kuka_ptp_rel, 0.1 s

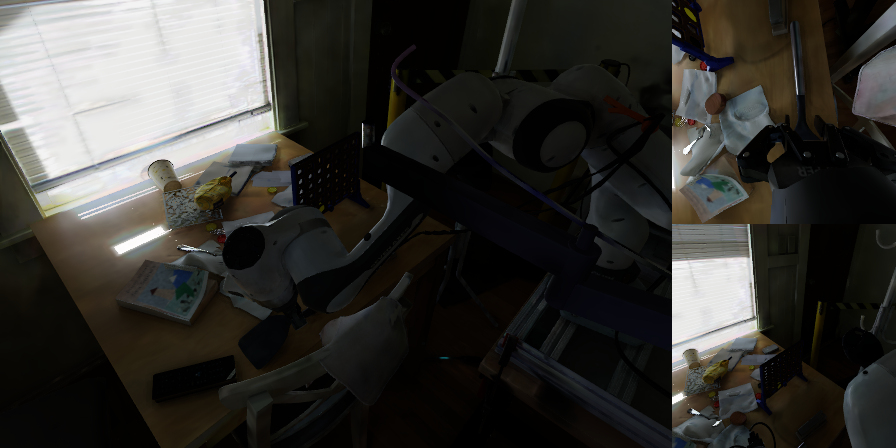R joints 51 51 7 -77 -29 111 -3, 443 514 61, 17 -39 -91, -94 21 -27, 48. Camera -19 880 784, 52 -57 -63, -73 -68 1

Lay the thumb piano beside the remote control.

PTP_REL {A1 -1.52, A2 -2.41, A3 -0.31, A4 -3.99, A5 0.24, A6 3.66, A7 2.69}
GRIP(62.3)
